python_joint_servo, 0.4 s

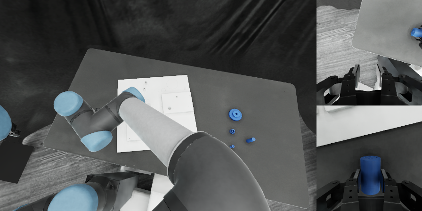R joints -128 -58 99 -130 -90 140, 273 319 41, -1 0 -100, -100 -4 1, 30. L joints -149 -121 125 -95 -90 16, 164 506 268, 0 0 -100, 26 -96 0, 29. Camera 143 26 758, 37 7 -93, 18 -98 0
right.servo_j([-2.235, -1.021, 1.733, -2.273, -1.570, 2.443])
right.gripper.move(0.030)
left.servo_j([-2.605, -2.111, 2.190, -1.650, -1.567, 0.274])
left.gripper.move(0.029)

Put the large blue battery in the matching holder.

right.servo_j([-2.257, -1.114, 1.742, -2.197, -1.572, 2.035])
right.gripper.move(0.000)
